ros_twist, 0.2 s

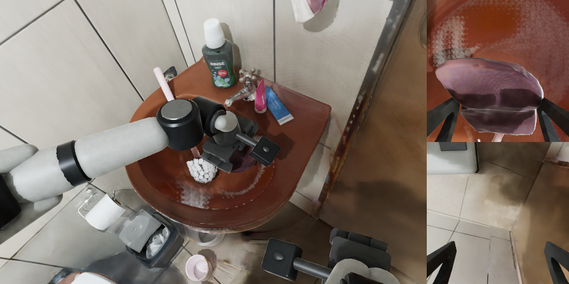R 317 -193 82, 3 -2 -100, 100 -3 3, 89. L 520 49 13, 0 -7 -100, -97 25 -2, 77. Camera 262 -112 559, 43 35 -83, 35 -92 -20

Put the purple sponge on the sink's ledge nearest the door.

right_twist: {linear: {x: 0.000, y: 0.000, z: 0.000}, angular: {x: 0.00, y: 0.00, z: 0.00}}
right_gripper: {position: 0.089}
left_twist: {linear: {x: 0.043, y: -0.085, z: 0.088}, angular: {x: 0.27, y: -0.21, z: -0.62}}
left_gripper: {position: 0.074}
